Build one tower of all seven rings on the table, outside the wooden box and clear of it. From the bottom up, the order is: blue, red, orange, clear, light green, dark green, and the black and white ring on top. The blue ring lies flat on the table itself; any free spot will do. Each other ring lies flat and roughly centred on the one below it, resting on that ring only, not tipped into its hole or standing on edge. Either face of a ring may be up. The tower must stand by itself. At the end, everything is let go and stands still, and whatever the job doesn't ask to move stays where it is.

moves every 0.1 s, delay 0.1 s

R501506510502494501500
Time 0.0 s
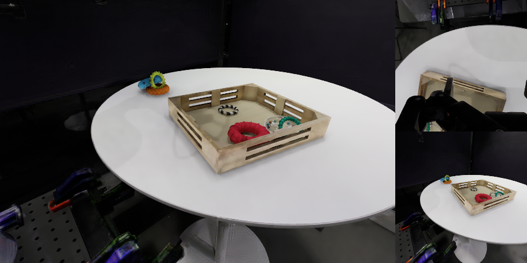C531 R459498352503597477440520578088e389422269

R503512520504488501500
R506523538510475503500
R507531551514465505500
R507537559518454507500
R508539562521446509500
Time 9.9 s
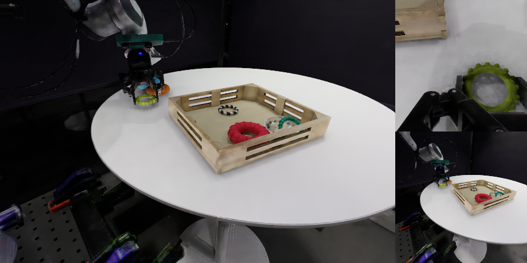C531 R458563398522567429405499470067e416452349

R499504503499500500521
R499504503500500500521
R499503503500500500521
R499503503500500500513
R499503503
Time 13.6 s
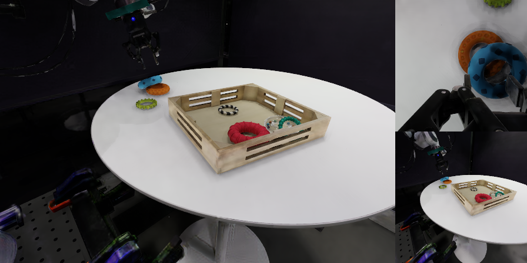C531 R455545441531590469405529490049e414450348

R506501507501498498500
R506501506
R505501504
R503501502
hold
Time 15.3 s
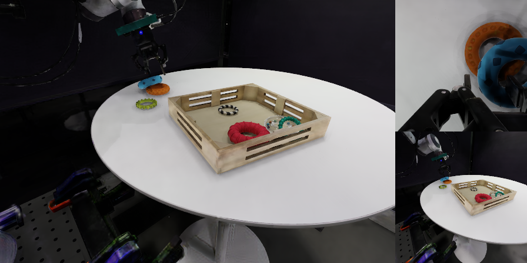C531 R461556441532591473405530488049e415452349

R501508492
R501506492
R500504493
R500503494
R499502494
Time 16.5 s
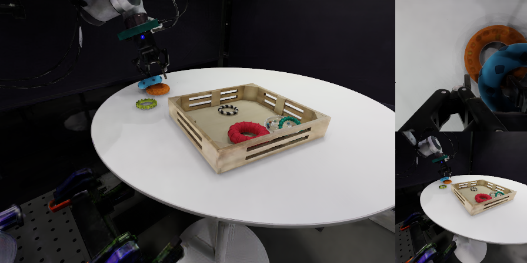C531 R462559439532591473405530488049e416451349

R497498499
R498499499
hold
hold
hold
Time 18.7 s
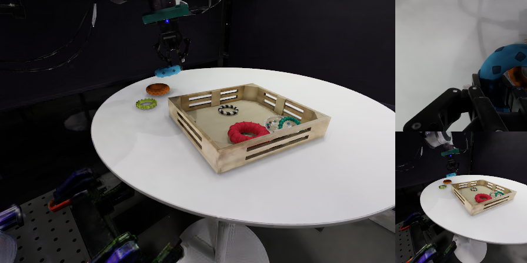C531 R483548433516598487401515493029e428442338

R546520475510497514490
R533523483509497511490
R516525494506497508490
R505527501505497505490
R498525506503497504490
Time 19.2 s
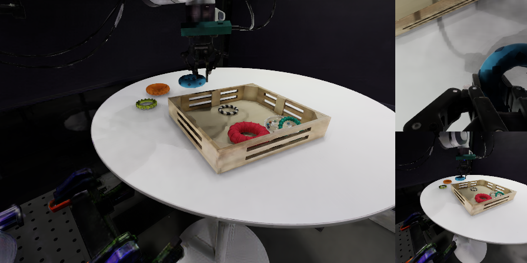C531 R502555423503600497400503495029e439441333

R496522507502498503490
R497517507502498503490
R499514506502498502490
R500512505502498502490
R501511505502498502490
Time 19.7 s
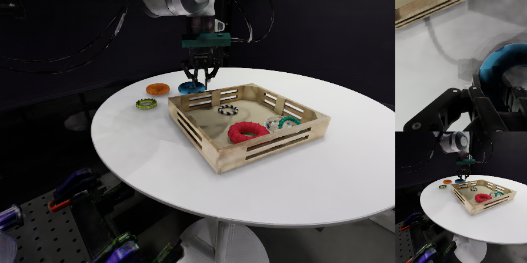C531 R502561423502600498400502494029e441443335

R501509504502498502490
R500507504502498502490
R500505504502499502522
R500504504502499502522
R500504504502499502522
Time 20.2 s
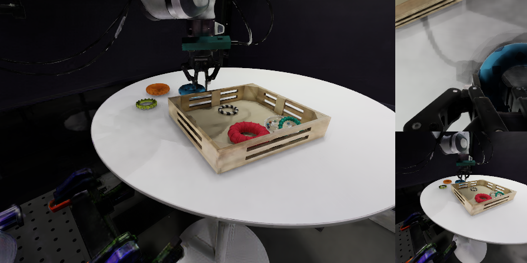C531 R502563423502600498400502494034e441444335

R500504504502499502513
R500504503
R501503502
R502502501
R502500501
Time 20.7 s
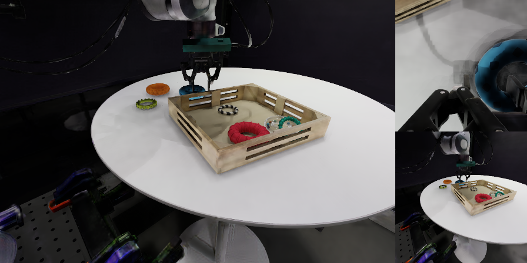C531 R501564424500600500400500493051e441445335

R502499501
R502499501
R502499501
R502499501
hold
hold
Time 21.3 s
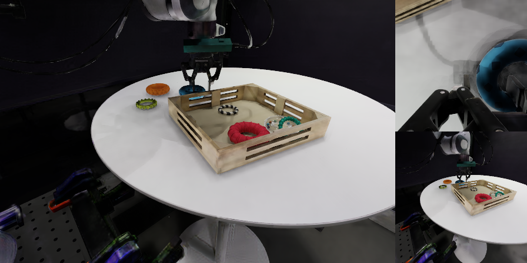C531 R502564424500600500400500493051e442445336

hold
hold
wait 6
R499488499
R499477499
R499462494
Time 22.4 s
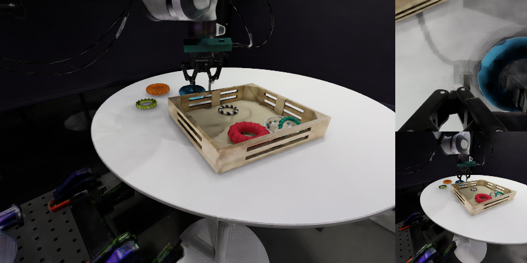C531 R502563425501600501400501493051e441444335

R499451487
R504452462499502501500
R508458440498503501500
R512471415498504501500
R513480399498505501500
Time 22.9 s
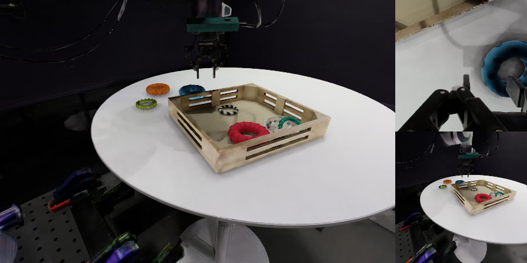C531 R506550419501600501400501495051e440438329

R511487391499505501500
R510490390500505500500
R509493393500504499500
R508495395500503498500
R506498405501502498500
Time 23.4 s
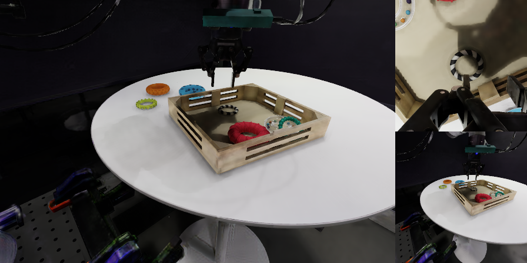C531 R516546382498600499400498504051e438428312

R505501414
R501503432501500497500
R499505447500500497500
R496507466500499497500
R495509478500498497500
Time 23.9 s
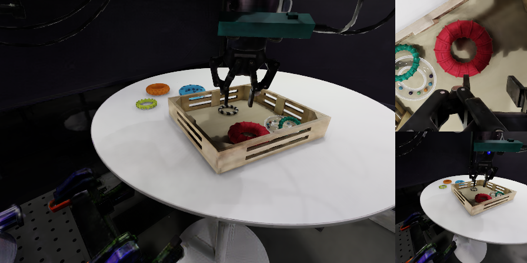C531 R521548355497600500400497508051e436423300

R494506487500498497500
R495503491500498497500
R496500493500498497500
R496498494500498497500
R496498494500498497500
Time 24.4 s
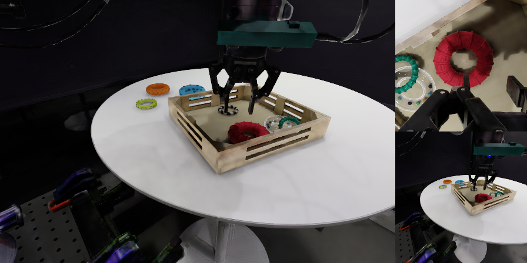C531 R521550352497600500400497508051e435423299

R496498494500498497500
R496498494
R496498496
R497498498
R498499500
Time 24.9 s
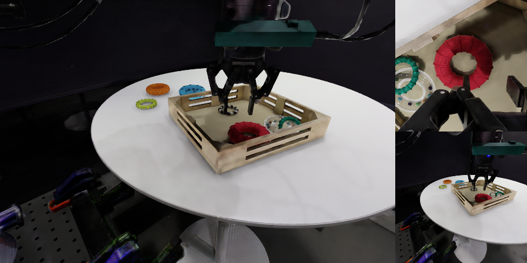C531 R520550350500600500400500506051e434422298

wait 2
R501501501
R502501501
R502501501
R502501501
R502501501
R502501501
R502501501
R501511501499509500500
R501522502499516500500
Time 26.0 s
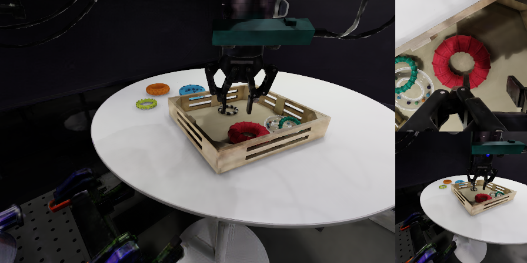C531 R520549350500600500400500506051e434422297

R501531502499514500500
R500536502500508501500
R499532501500504501500
R499526502
R499518502
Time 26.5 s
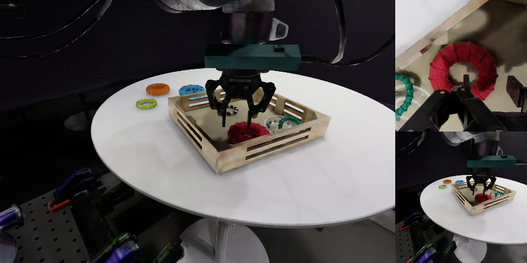C531 R520559350501600498402501517051e438424302

R499513503
R498510503
R498508503
R498506503
R498504503
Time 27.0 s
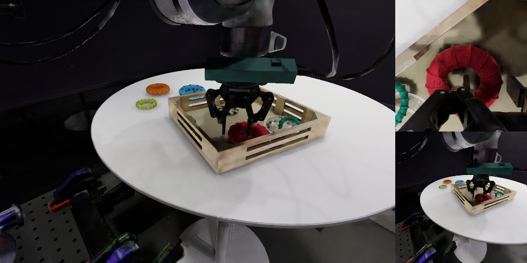C531 R521563350501600498402501518051e440426304

R498503503
R498502502
R498502502
R499502501
R499501500
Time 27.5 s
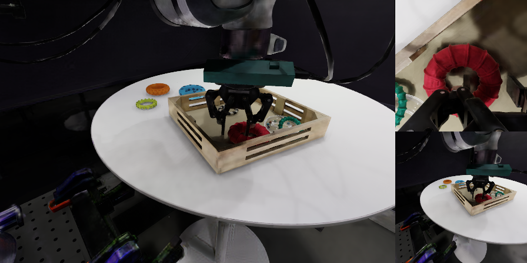C531 R520564351500600499402500520051e440426304

hold
hold
hold
hold
hold
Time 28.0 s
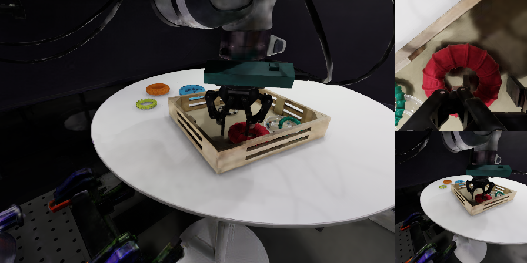C531 R520564351500600499402500519051e440426305

R500500500500500500460
R500500500500500500460
R500499500500500500460
R500499500500500500463
R500499500500500500471
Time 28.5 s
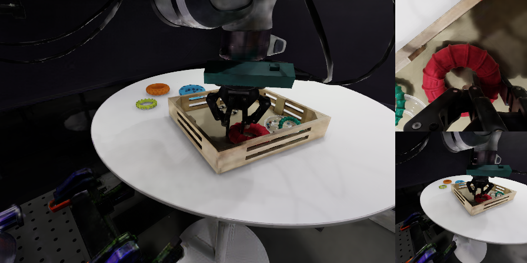C531 R520564351500600499402500519029e440426304

R500499500500500500471
R500490504500500500471
R501481508
R499470519
R496461527
R483459544
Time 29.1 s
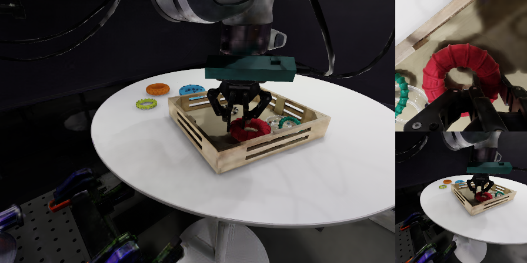C531 R521561354501600501402501518029e439425304

R473461557
R464467568497502501490
R461472572496502501490
R460477573496502501490
R462480572495502500490
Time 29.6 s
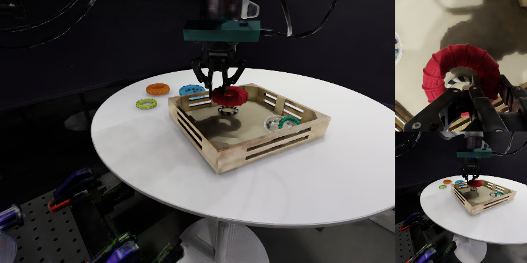C531 R509549378500600504402499517029e434424306

R465485573495502500490
R467490574494502500490
R469498574494503500490
R470504573494503499490
R477514563494503499490
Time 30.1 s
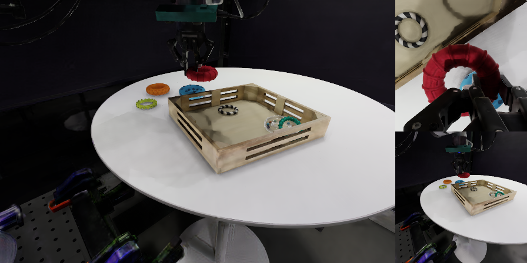C531 R492543407499600504401498517029e432427314

R483521552494503499490
R493526533494503499490
R501528519495503499490
R506524509495502498490
R507519505496502498490
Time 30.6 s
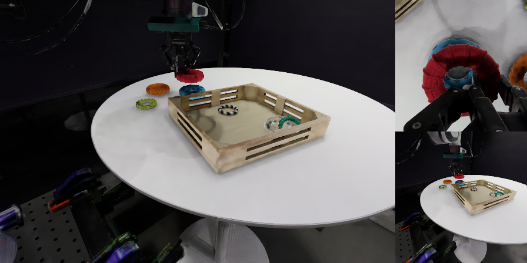C531 R483551423497600502402497517029e434434326

R507514504497502497490
R507510504498502497490
R507509504498502497490
R506508503498502497490
R506506503498502497490
